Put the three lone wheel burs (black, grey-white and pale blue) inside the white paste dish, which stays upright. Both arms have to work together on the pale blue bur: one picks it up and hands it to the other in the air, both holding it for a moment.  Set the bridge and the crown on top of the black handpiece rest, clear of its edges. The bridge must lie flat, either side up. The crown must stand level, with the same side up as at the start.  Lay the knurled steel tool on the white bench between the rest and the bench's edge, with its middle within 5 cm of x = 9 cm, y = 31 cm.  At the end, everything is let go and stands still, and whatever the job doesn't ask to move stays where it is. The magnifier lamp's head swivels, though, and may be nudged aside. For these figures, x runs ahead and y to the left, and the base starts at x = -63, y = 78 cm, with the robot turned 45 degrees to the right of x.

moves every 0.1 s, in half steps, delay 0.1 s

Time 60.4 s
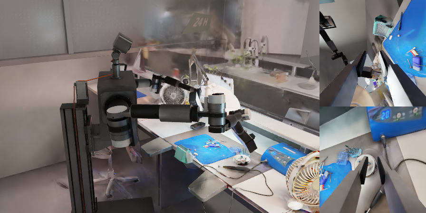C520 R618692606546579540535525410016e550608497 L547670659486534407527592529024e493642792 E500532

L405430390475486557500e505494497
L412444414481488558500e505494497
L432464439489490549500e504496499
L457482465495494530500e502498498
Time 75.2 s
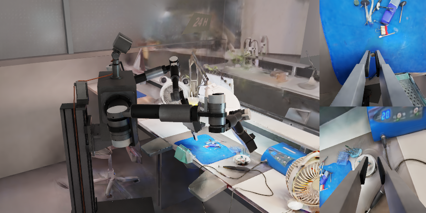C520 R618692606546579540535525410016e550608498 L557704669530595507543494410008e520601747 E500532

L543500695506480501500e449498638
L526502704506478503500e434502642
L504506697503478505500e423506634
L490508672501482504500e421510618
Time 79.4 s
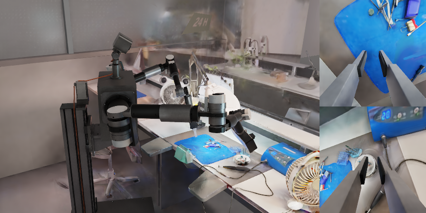C520 R618692607546579540536525410016e550608498 L552707670522598499484503401022e519603754 E500532

L436516365497554506500e526510413
L458508419497532504500e514506448
L483502469498512502500e505500481
L497500495
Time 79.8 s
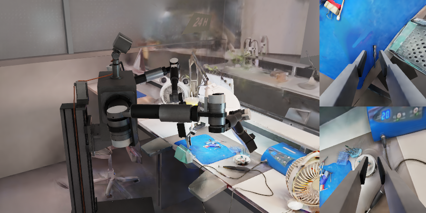C520 R618692606546579540535525410016e550608497 L543709651517598491458499409022e523604740 E500532

hold
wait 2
L502510500e503506494
L504530501500496500500e505516493
L500534502e505520491
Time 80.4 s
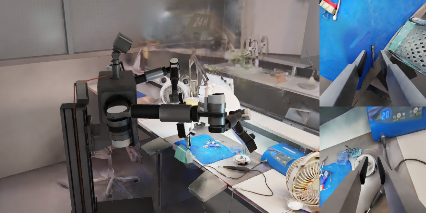C520 R618692606546579540535525410016e550608497 L543712651518598491459499409022e524605740 E500532

L498518502e503512494
L500504500
hold
hold
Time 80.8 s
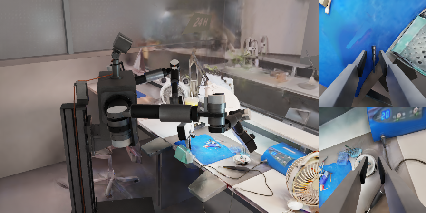C520 R618692606546579540535525410016e550608497 L543714651517598491459499409022e524607740 E500532

hold
L500500500500500500478
L500500500500500500478
L500500500500500500494
L500500500500500500494
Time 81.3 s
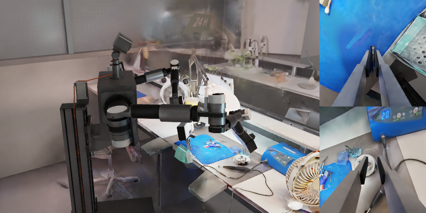C520 R618692606546579540535525410016e550608497 L543714651517598491459499409007e524606740 E500532

L500500500500500500494
L500480502
L498460502
L501468506498514502494
L504482513498528502494
L504486517496530501494
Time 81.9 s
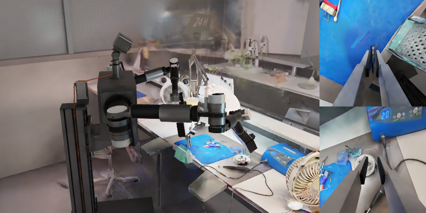C520 R618692606546579540535525410016e550608497 L543709653515598489449498414007e523605744 E500532

L502488516495530503494e489516547
L504486517494528501494
L502486514494528499494
L505486517494530499494
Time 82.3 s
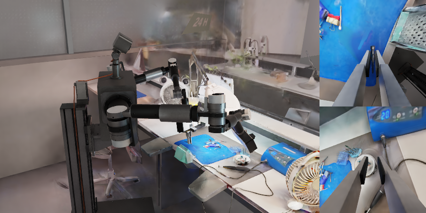C520 R618692606546579540535525410016e550608497 L544706656511598482430495428007e520607753 E500532

L504486517492530499494
L504484517492528497494
L506482515493528495494
L506482515493528495494e483524542
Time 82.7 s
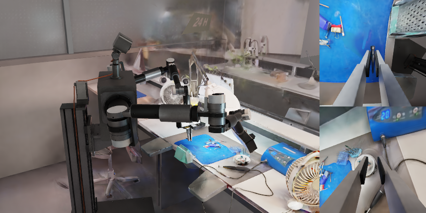C520 R618692606546579540535525410016e550608497 L545702659508596474415493448007e517609762 E500532

L505482517491528495494e481528544
L504484515491528495494
L506482515491528493494
L506480515489528490494
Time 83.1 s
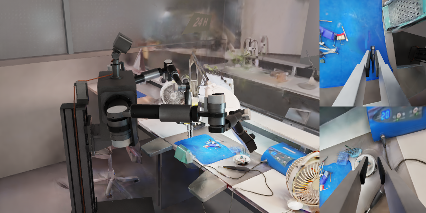C520 R618692606546579540535525410016e550608497 L546699662506594466405495470007e513613771 E500532

L505480517492526489494
L505480517492526489494
L505480517490526488494e476528537
L507480517490526486494e474530537
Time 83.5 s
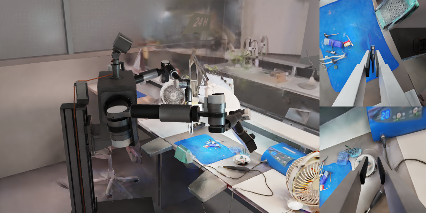C520 R618692606546579540535525410016e550608497 L547694665506590458400502491007e508616778 E500532

L507480517490526486494
L502488510495514493494
L502496502
hold
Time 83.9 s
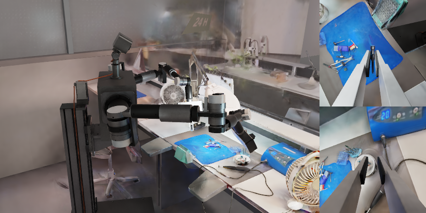C520 R618692606546579540535525410016e550608497 L547692668506588453400508503007e505619783 E500532

hold
hold
L498506514502502498494e495500507
L496522550509508497494e483498522
L492538594517514496494e466498537
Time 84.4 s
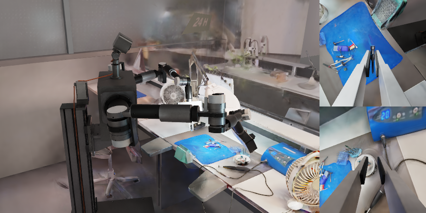C520 R618692606546579540535525410016e550608497 L547694672505589456401509506007e502619786 E500532

L482550631523520497494e452498549
L469554649524524500494e441498556
L460554656524526504494e437500557
L449548646521526505494e436500551
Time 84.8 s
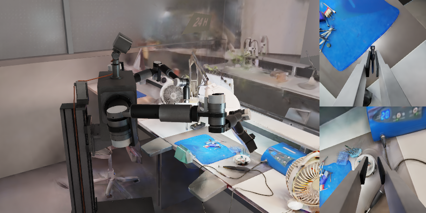C520 R618692606546579540535525410016e550608497 L541705703499596472404507527007e492619796 E500532

L447540625517522507494e438500545
L453528594511518508494e452502533
L471516554505510505494e471502520
L491506519e489500506
